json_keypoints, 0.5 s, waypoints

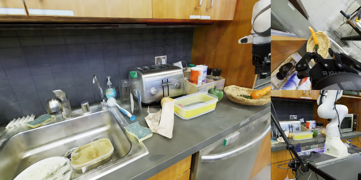R 386 -308 176, -3 -26 -97, -68 71 -17, 53. Camera 80 531 366, 86 -38 -35, -43 -90 -6
{"arm": {"points": [389.5, -276.8, 291.7, 410.9, -333.6, 181.9, 361.0, -281.7, 169.7]}}

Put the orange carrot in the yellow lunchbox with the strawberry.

{"arm": {"points": [379.0, -328.4, 196.2, 418.2, -384.0, 90.8, 358.7, -345.8, 73.7]}}
